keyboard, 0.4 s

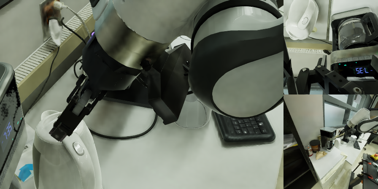R -107 401 484, -52 84 15, -27 0 -96, 87. Camera 711, 0 60 80, 100 0 0

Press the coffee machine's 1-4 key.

> d1
